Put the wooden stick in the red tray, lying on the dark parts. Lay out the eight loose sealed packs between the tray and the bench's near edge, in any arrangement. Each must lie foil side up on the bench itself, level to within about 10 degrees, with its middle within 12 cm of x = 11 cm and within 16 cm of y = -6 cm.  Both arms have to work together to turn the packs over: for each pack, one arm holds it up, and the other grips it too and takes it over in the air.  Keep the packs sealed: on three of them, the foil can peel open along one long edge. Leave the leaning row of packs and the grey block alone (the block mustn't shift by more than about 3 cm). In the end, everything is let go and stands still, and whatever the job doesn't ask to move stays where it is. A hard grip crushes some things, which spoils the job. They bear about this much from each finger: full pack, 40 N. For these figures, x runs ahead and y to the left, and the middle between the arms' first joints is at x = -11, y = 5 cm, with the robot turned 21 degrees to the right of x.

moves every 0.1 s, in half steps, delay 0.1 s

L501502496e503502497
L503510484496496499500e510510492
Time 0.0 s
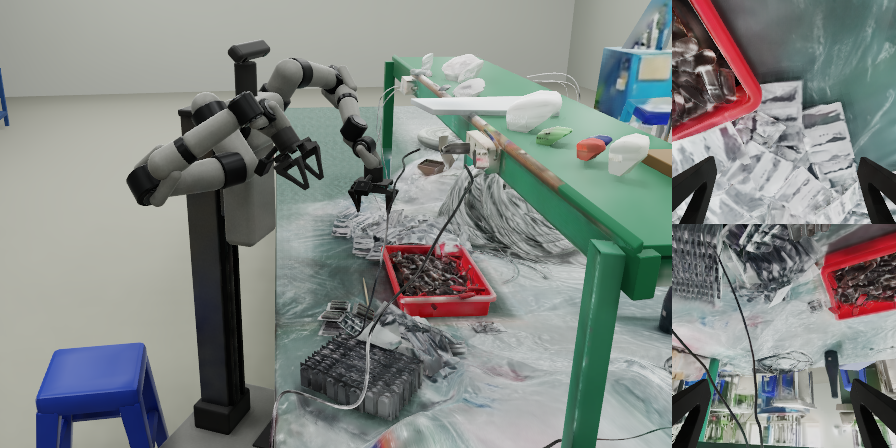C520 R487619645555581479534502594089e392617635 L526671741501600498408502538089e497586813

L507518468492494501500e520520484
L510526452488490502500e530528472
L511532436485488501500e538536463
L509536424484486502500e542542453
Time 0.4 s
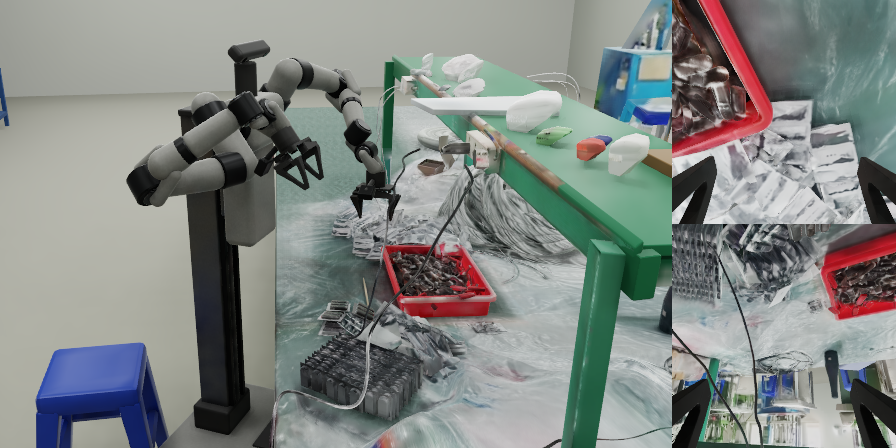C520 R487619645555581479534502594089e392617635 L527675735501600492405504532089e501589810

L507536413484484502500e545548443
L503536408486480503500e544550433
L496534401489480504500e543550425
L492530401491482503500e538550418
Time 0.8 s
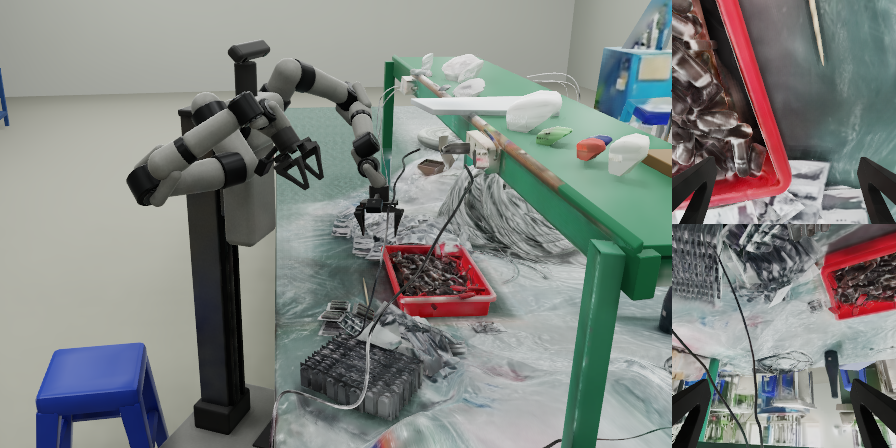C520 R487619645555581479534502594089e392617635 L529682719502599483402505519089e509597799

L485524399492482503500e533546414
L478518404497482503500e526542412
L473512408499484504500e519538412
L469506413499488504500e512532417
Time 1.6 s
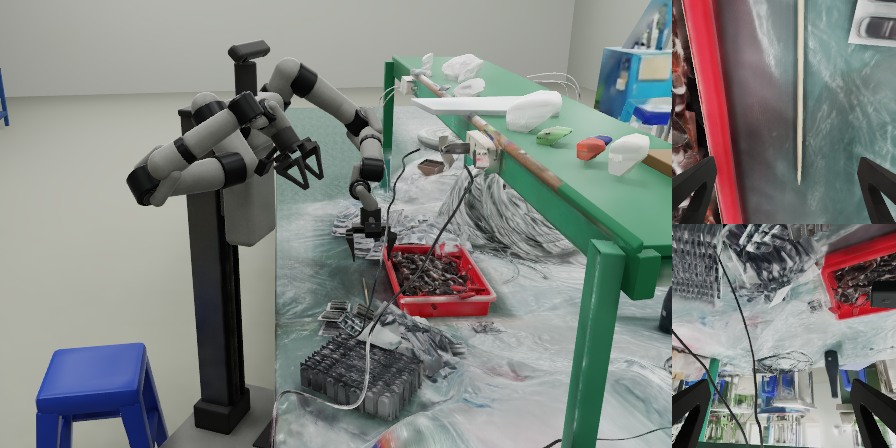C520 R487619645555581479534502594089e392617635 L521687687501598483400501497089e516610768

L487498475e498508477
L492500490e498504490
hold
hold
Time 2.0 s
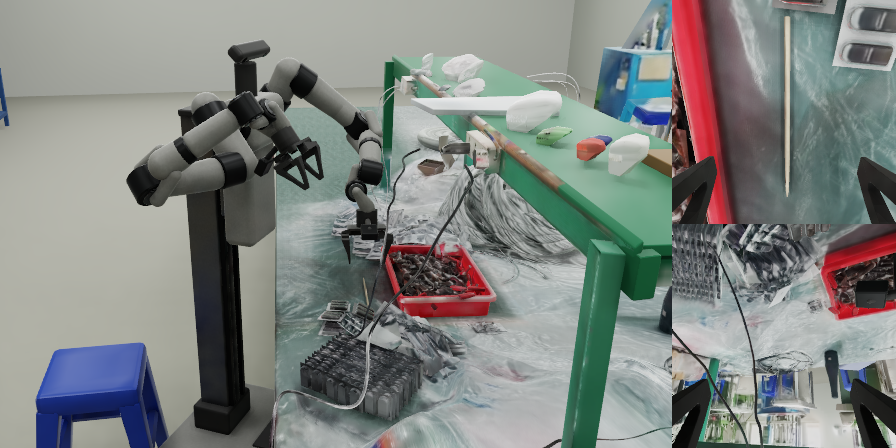C520 R487619645555581479534502594089e392617635 L519687684501598483400501497089e516611764

hold
hold
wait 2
L499524498501498502495
L499550498501498502495
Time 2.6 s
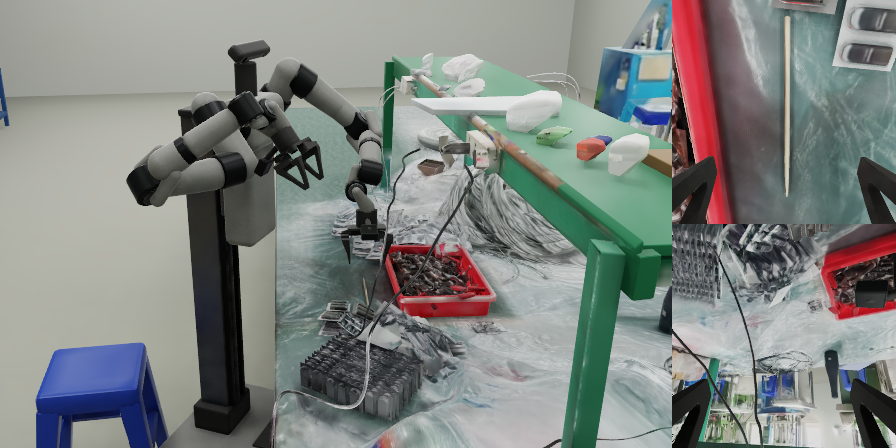C520 R487619645555581479534502594089e392617635 L519688684501599483400501496088e516612764

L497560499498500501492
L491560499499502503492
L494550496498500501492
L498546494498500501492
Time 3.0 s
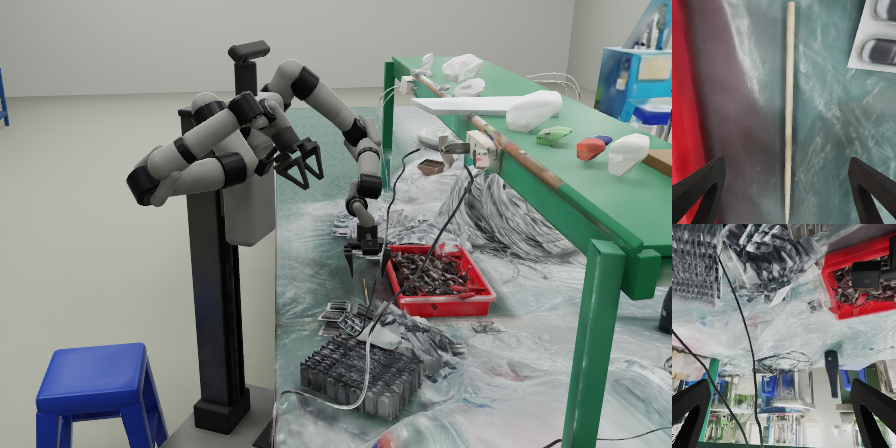C520 R487619645555581479534502594089e392617635 L520700684501599483400500495075e515616762

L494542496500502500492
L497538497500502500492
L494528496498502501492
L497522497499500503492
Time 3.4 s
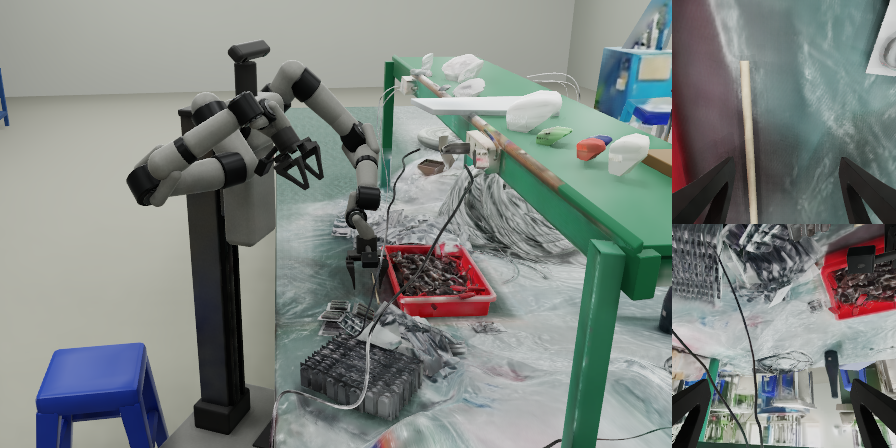C520 R487619645555581479534502594089e392617635 L519707684501599483400501495062e513619760

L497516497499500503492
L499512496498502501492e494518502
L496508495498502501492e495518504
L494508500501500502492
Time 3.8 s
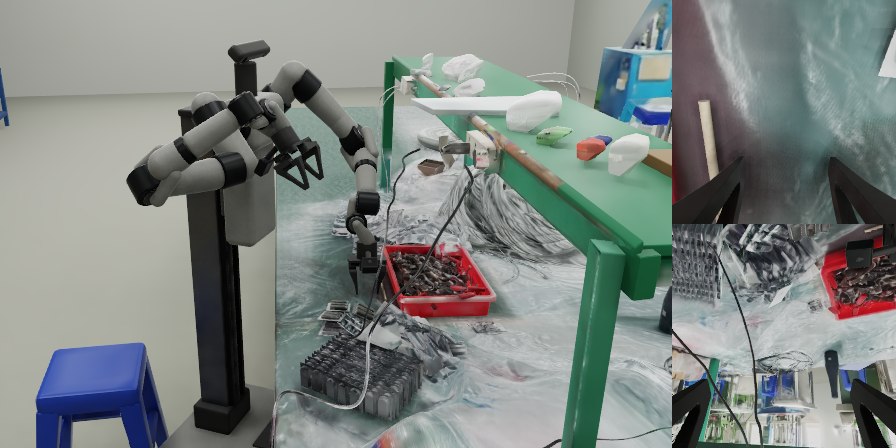C520 R487619645555581479534502594089e392617635 L519710684501599483400500495049e513621760

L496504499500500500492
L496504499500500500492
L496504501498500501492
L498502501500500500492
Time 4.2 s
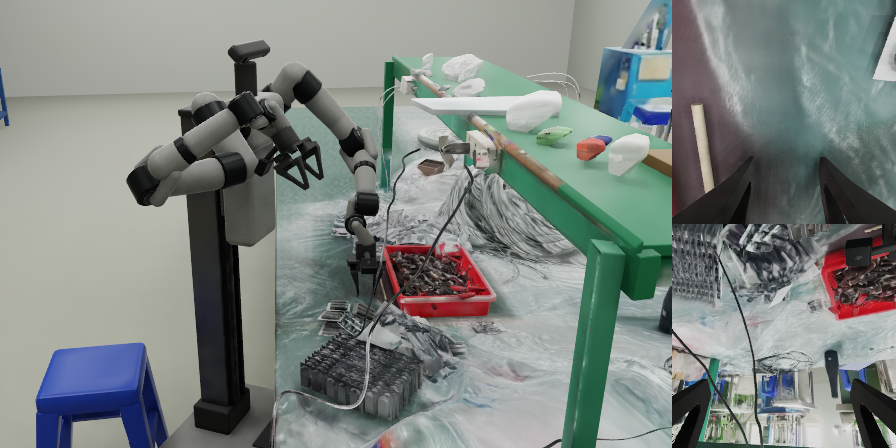C520 R487619645555581479534502594089e392617635 L519710684501599483400500495037e512622760

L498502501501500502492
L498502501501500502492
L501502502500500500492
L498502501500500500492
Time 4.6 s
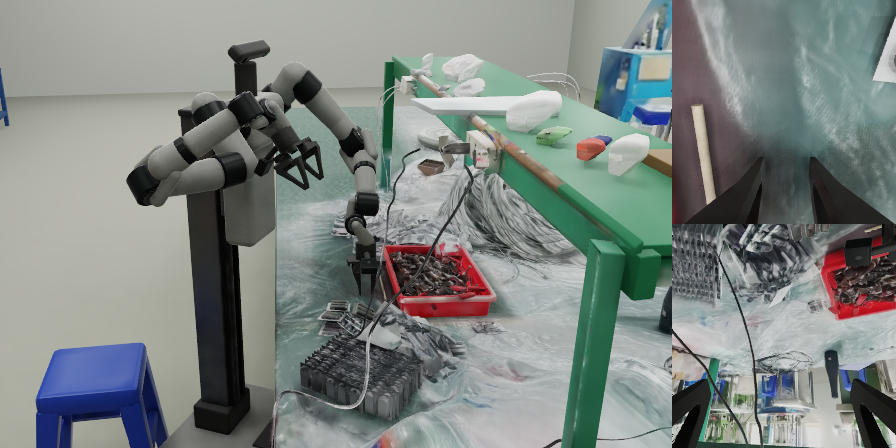C520 R487619645555581479534502594089e392617635 L519710684501599483400500495025e512623760

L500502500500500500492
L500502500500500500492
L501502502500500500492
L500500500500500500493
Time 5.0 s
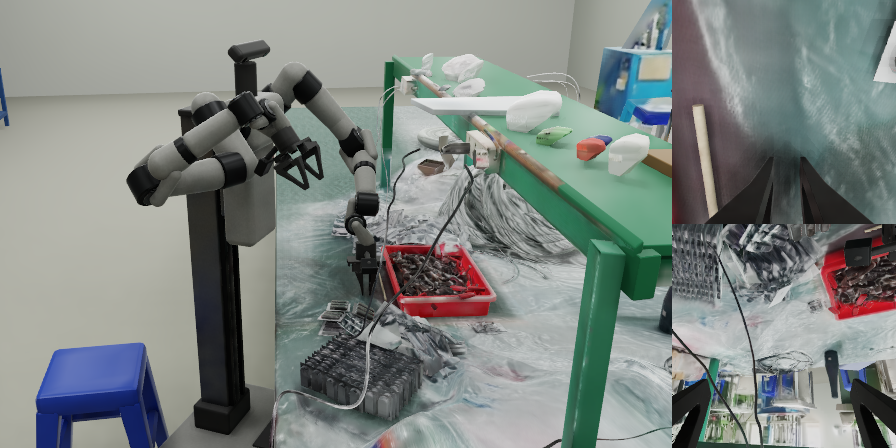C520 R487619645555581479534502594089e392617635 L519710683501599483400500495013e512623760

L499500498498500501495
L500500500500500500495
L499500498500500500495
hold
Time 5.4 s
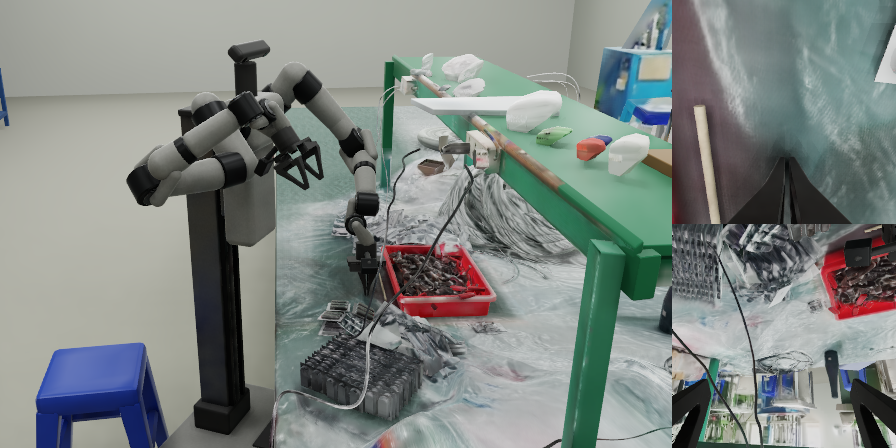C520 R487619645555581479534502594089e392617635 L519710683502599483400501495000e512623760

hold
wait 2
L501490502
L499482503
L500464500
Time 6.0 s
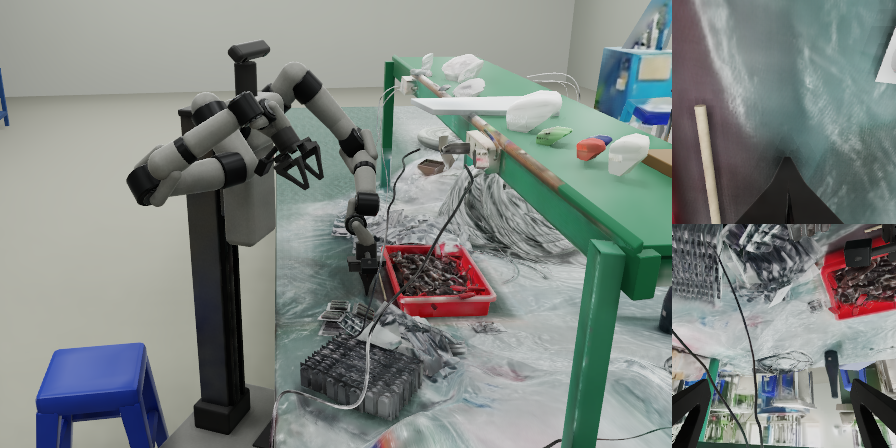C520 R487619645555581479534502594089e392617635 L518710684500599483400499495000e512622761

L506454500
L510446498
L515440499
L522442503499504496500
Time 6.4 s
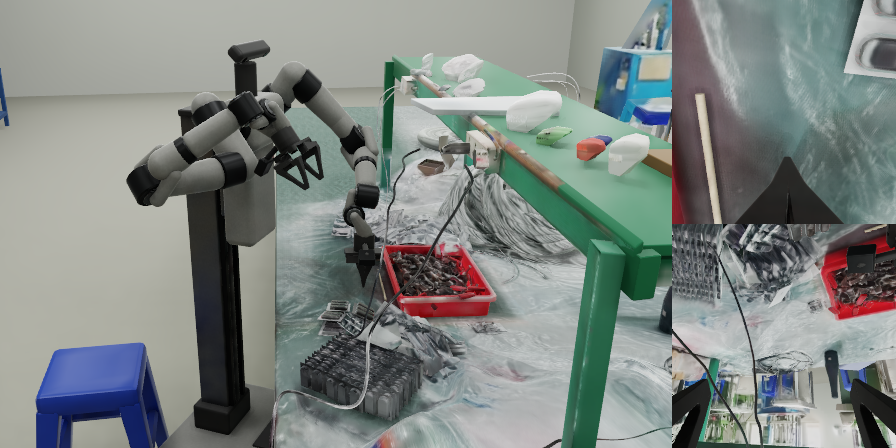C520 R487619645555581479534502594089e392617635 L517702684499599483400498495000e514619762

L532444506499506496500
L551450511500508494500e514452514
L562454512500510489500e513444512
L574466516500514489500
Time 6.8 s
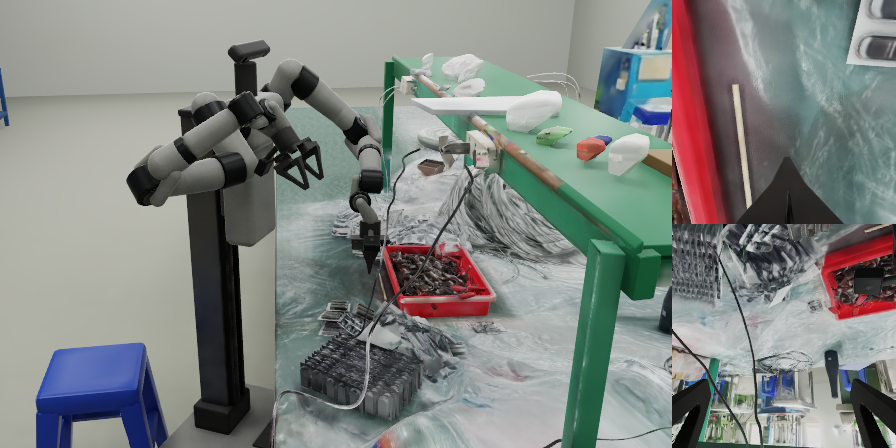C520 R487619645555581479534502594089e392617635 L524693686500599483400500500000e516612765

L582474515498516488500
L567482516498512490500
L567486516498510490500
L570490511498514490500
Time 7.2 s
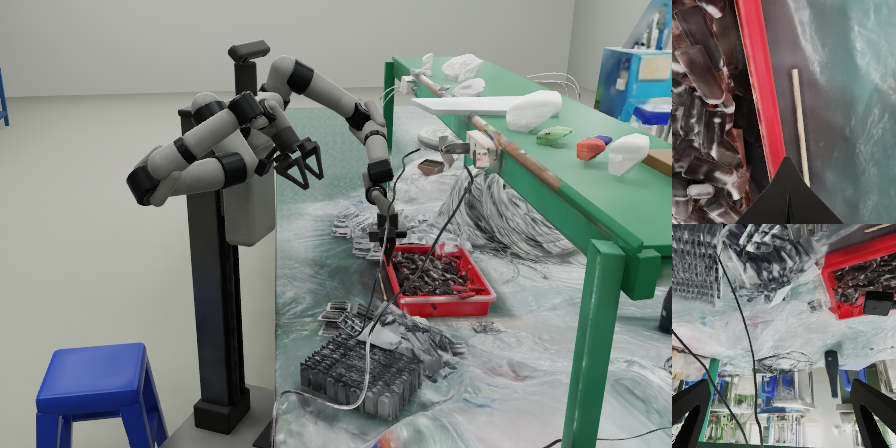C520 R487619645555581479534502594089e392617635 L536690688503598481401505510000e517602766

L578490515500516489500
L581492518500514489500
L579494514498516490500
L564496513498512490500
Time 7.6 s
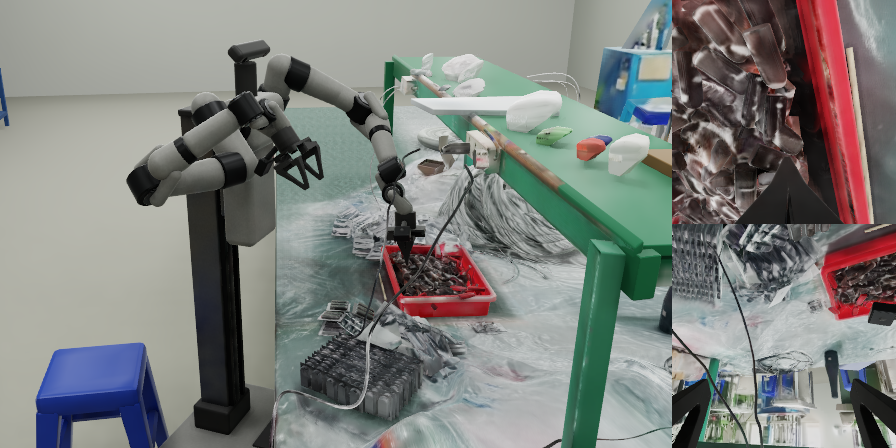C520 R487619645555581479534502594089e392617635 L551691691507598480403511521000e517598766

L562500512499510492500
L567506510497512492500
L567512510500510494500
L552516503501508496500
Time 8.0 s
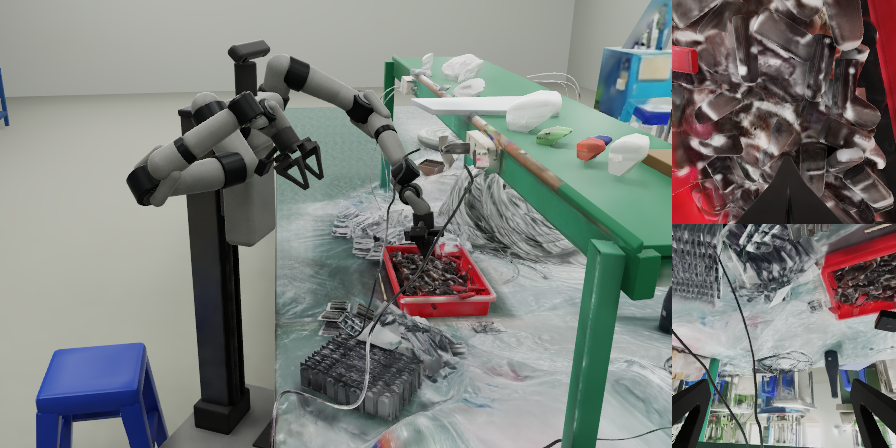C520 R487619645555581479534502594089e392617635 L565693695511597480405516527000e517598765

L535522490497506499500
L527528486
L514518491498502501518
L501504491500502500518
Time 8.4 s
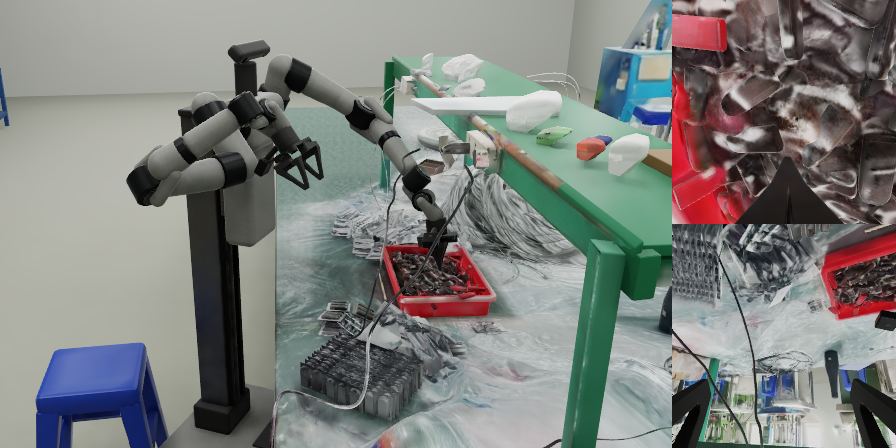C520 R487619645555581479534502594089e392617635 L571698696511597480406517528004e517601762

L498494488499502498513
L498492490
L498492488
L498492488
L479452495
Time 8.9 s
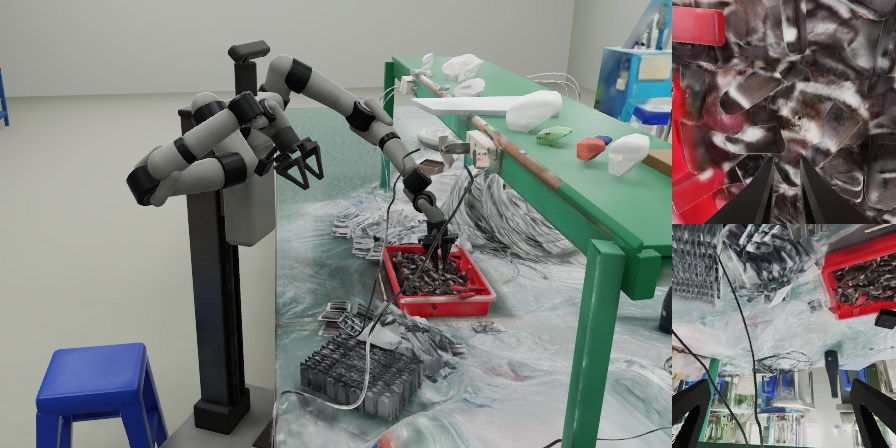C520 R487619645555581479534502594089e392617635 L571698696511597480406517529016e517600762

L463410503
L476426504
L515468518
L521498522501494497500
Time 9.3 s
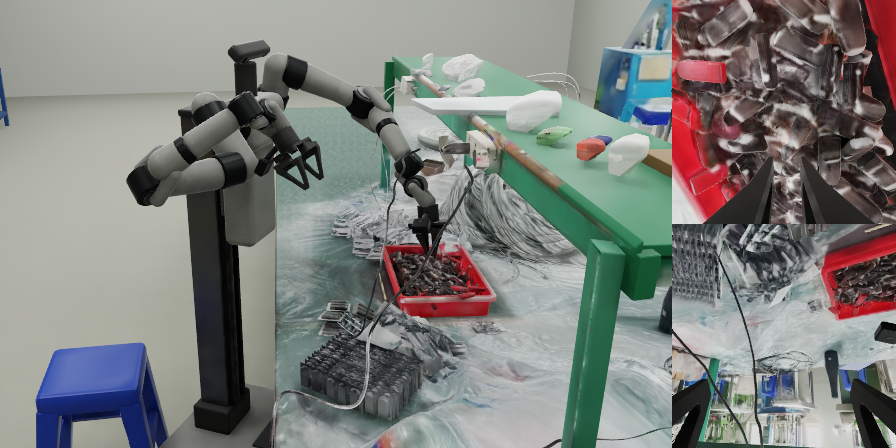C520 R487619645555581479534502594089e392617635 L565685692511597477407518531016e517593766

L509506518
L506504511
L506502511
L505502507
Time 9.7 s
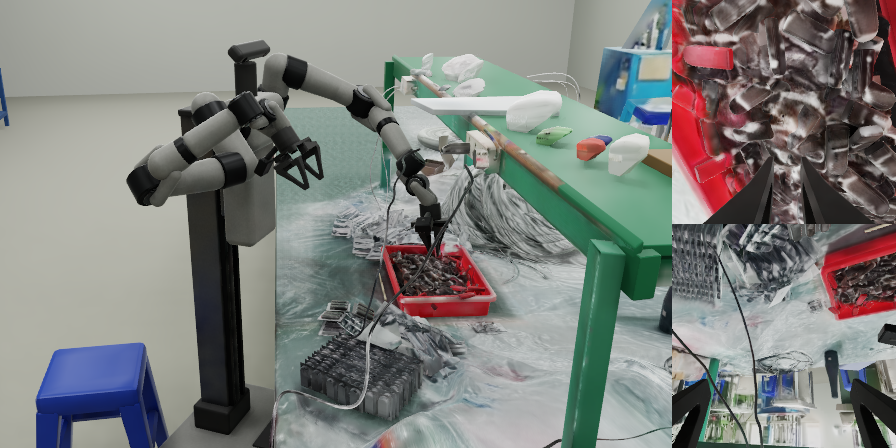C520 R487619645555581479534502594089e392617635 L566686694511597477406517530016e517593766

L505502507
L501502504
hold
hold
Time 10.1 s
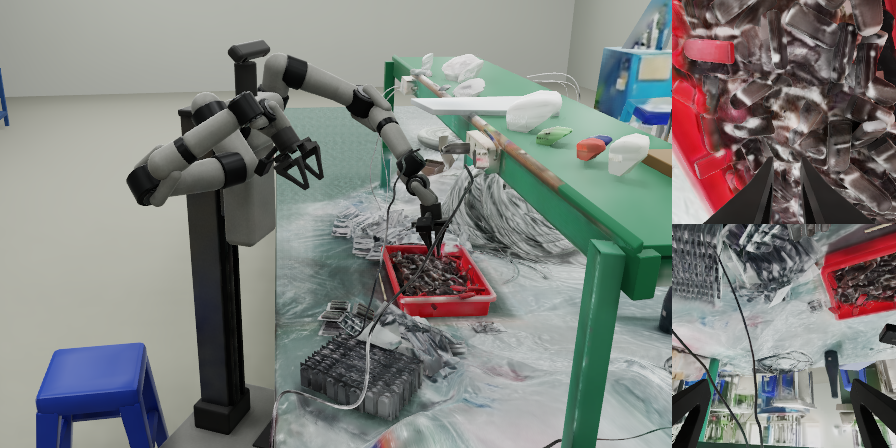C520 R487619645555581479534502594089e392617635 L566686694511597478406517530016e517593767

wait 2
L472502504501492497500
L441502508502486495500
L424504508503486497500
L430500506501484497500
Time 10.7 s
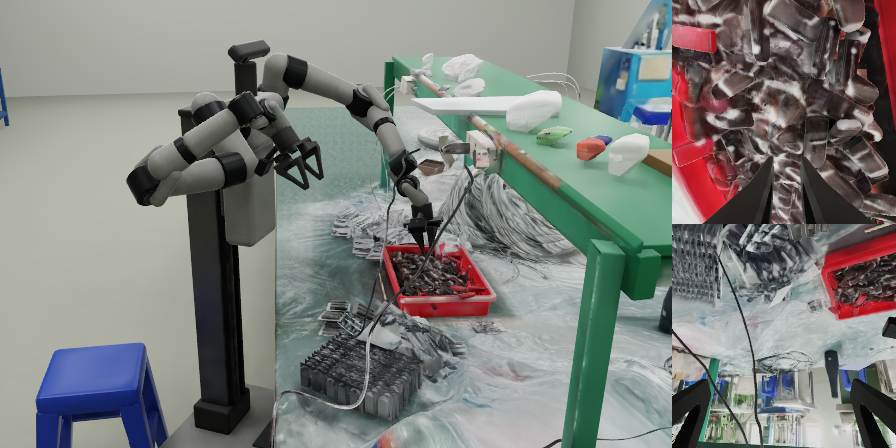C520 R487619645555581479534502594089e392617635 L558686696516597480405520522016e517594770

L431502514501482496500
L431506514501484497500
L429508511501484497500
L434504507501484496500
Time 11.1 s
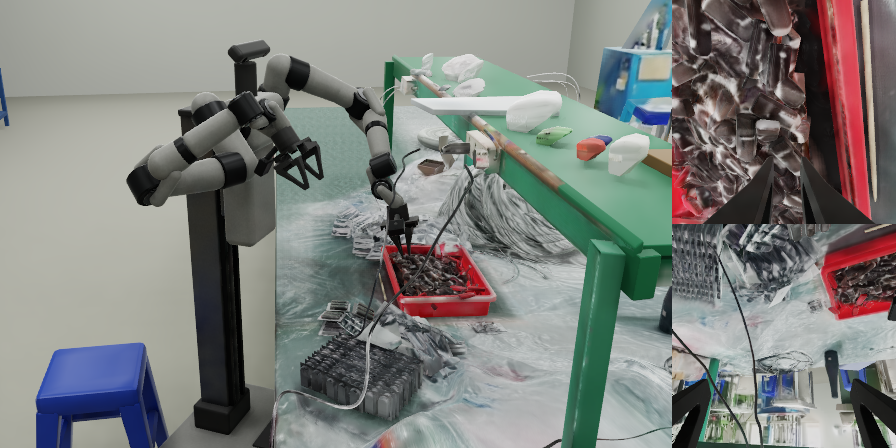C520 R487619645555581479534502594089e392617635 L544688699522596484403524511016e517598774

L436504506501486497500
L457506505501492502500
L468506501500494500500
L473506501499494498500
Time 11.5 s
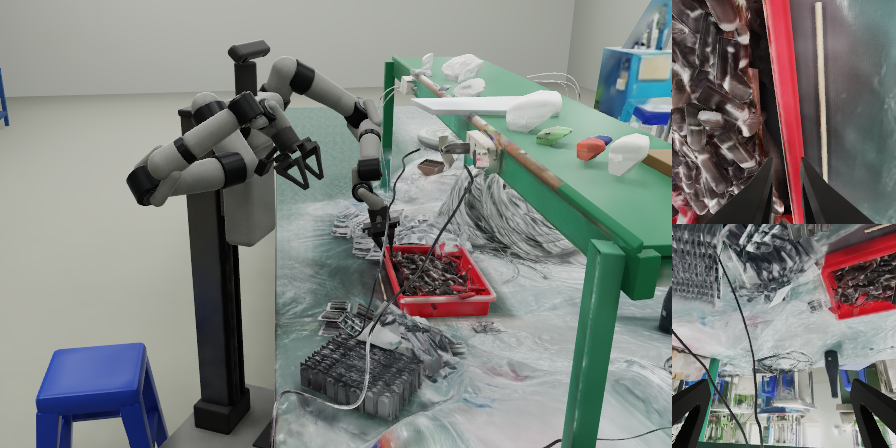C520 R487619645555581479534502594089e392617635 L535689701525596487403526504016e516605775

L465510498
L472510499501496502500e491544505
L480506499e491542505
L480506497
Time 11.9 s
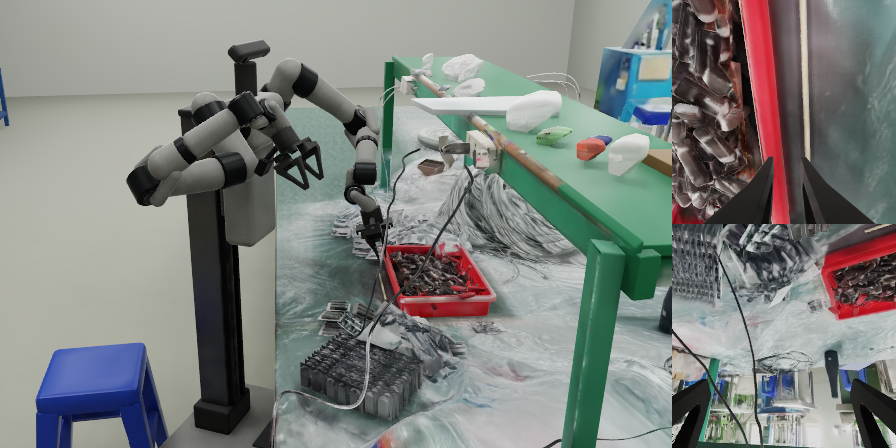C520 R487619645555581479534502594089e392617635 L530690701525596488403525501016e515612776

L486504497
L489500498500498500500
L489500498e480564509
L483506495
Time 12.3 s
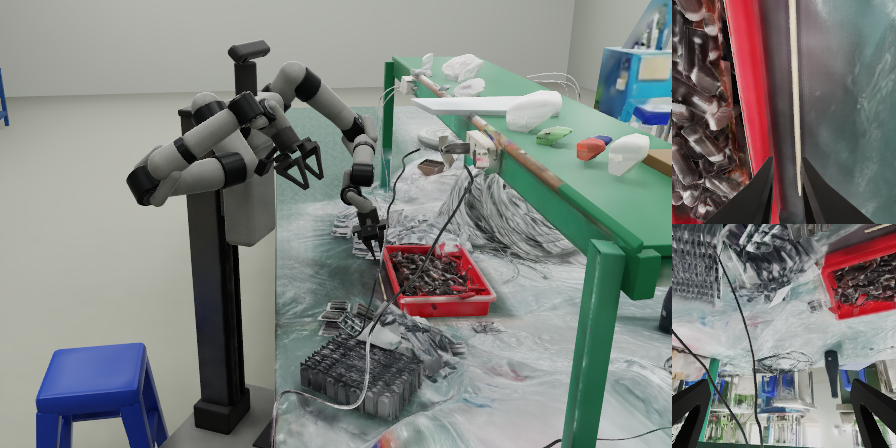C520 R487619645555581479534502594089e392617635 L529690700527596488404527500016e513619778

L481510500501498502500
L490502497e488528502
L494500494
L500496494
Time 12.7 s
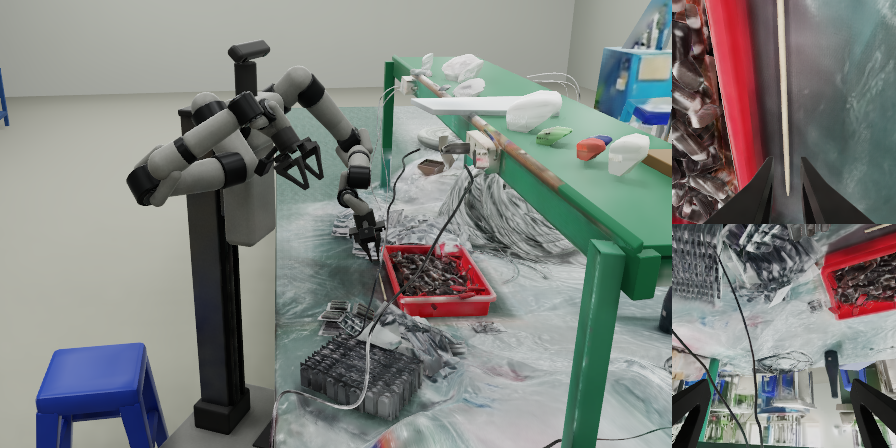C520 R487619645555581479534502594089e392617635 L525693702525596490403525499016e510626779

L502494493
L502494493
L502494493
L501496496
hold
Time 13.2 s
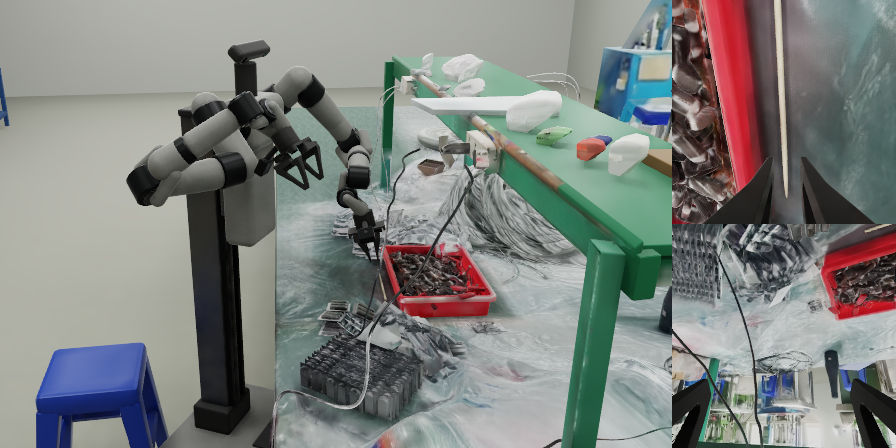C520 R487619645555581479534502594089e392617635 L525693701525596489403525500016e510627778

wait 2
L508522497
L516546496499496496500
L516556496499494496500e487528492
L511548496499496496500
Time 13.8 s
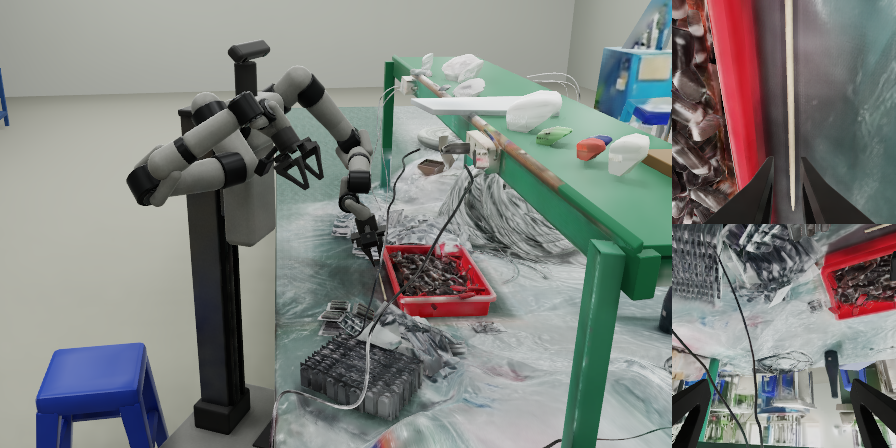C520 R487619645555581479534502594089e392617635 L529698701530595489405530498016e510627777

L496538495
L505528496499496498500
L504526494e483532493
L504526494499496498500e482534496
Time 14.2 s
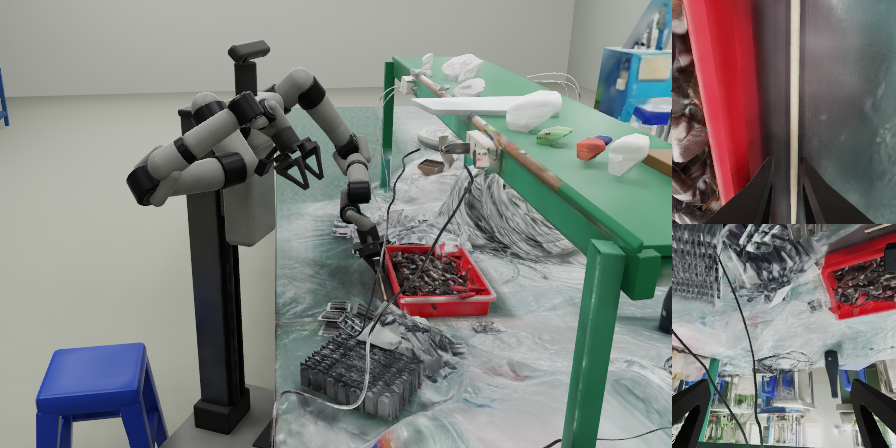C520 R487619645555581479534502594089e392617635 L531704699532594489405532496016e508631776

L494520502
L497514497
L504514501
L504514501e490514502
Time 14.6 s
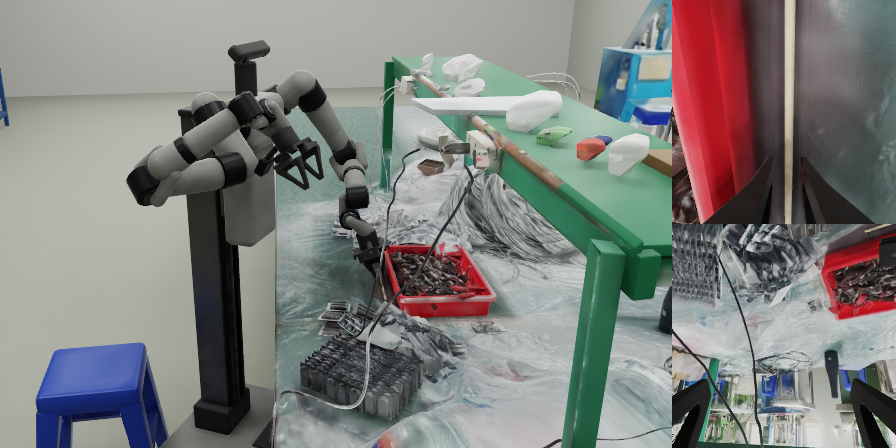C520 R487619645555581479534502594089e392617635 L531707700531594491405531495016e506635775

L503510497e490516502
L496514499
L496512499
L499510498
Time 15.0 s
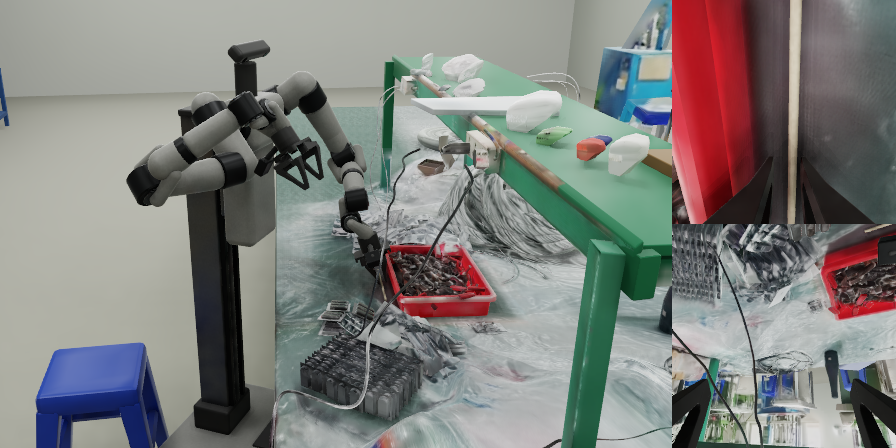C520 R487619645555581479534502594089e392617635 L531708699532594490405532495016e505637775

L500510500
L499508498499500503495
L499506498499500503495
L499504498498500501493e494508502
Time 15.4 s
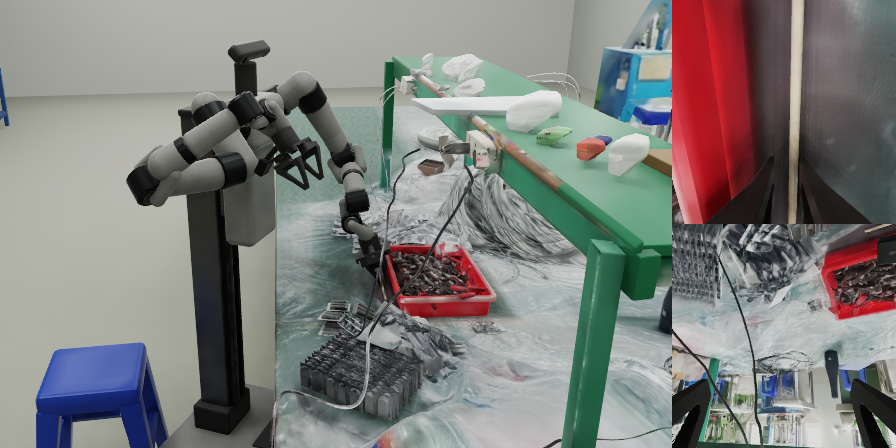C520 R487619645555581479534502594089e392617635 L532709699531594491405531495013e505637775

L499502498498500501495e492510503
L494506500499500503495
L499504503501500502495
hold
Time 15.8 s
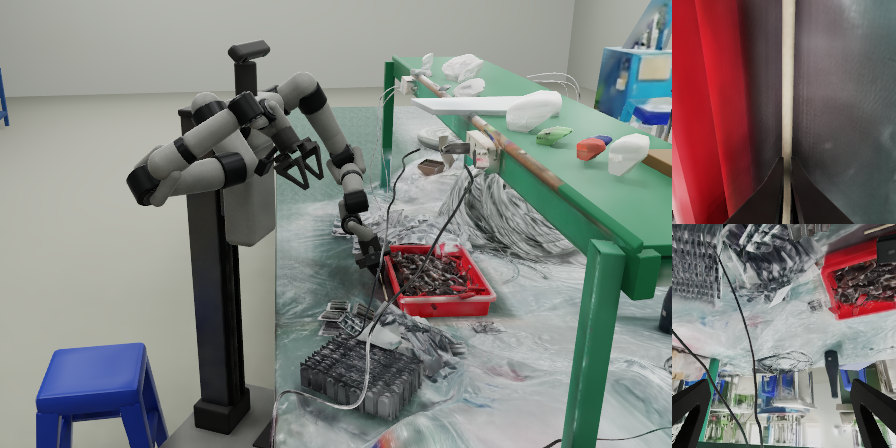C520 R487619645555581479534502594089e392617635 L531710699531594490405531495004e504638775

hold
hold
L498500501500500500506
hold
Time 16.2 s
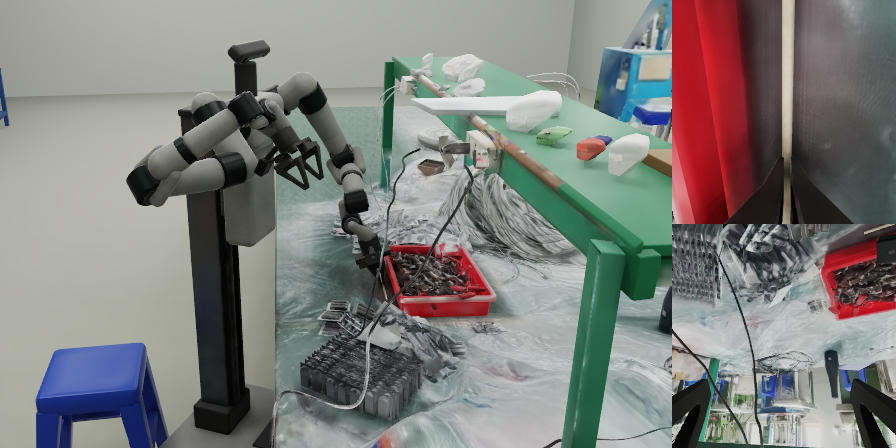C520 R487619645555581479534502594089e392617635 L531710699531595490405531495004e504638775

hold
hold
hold
L496492501
L494482500
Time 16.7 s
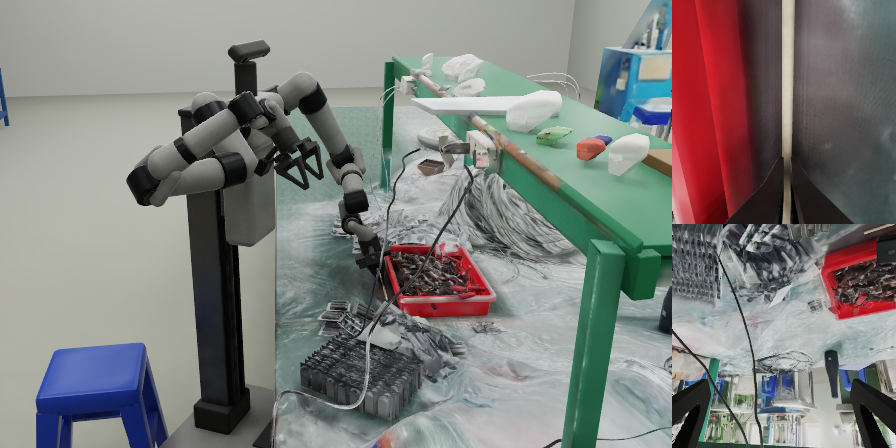C520 R487619645555581479534502594089e392617635 L531710699531595490405531495004e504638775

L495466498
L496456499
L498450501
L500446500
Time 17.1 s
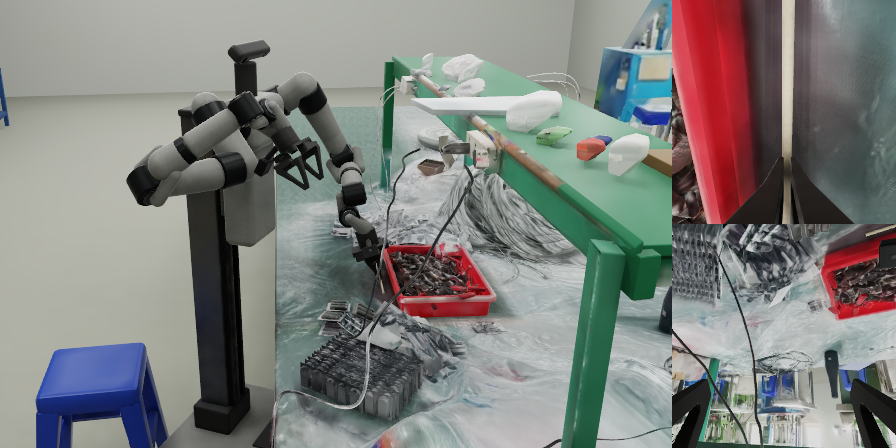C520 R487619645555581479534502594089e392617635 L529704699530595490405530495004e504638776

L510444498499502498500
L520446497500506500500
L544450497501510502500
L559454493501514502500
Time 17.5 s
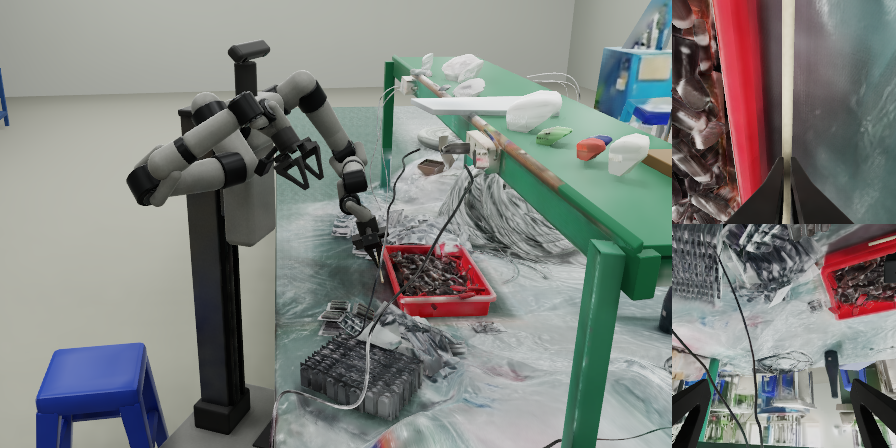C520 R487619645555581479534502594089e392617635 L530693698527596489404527498004e508630776

L576466492501518502500
L583476494501520502500
L573478495500516500500
L574484492500516500500e515426484
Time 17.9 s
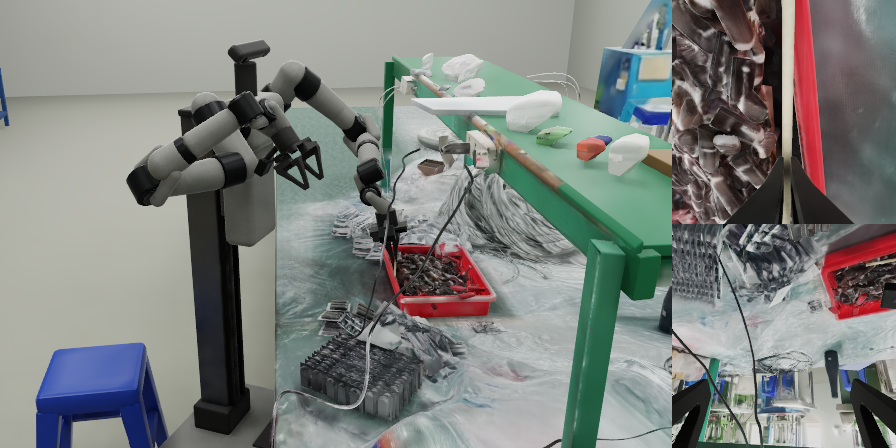C520 R487619645555581479534502594089e392617635 L543690697521597486403523510004e515613775

L573496491501520504500e511436477
L575494494503518501500
L571492485500516500500
L572500481499518503500
